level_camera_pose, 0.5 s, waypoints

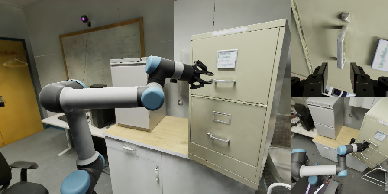R 291 88 662, 94 27 22, 22 -95 22, 29. Camera 645, -1 24 97, 100 5 0
R573522415594527522522405522029

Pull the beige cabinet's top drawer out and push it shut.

R590527420594526522522405522029
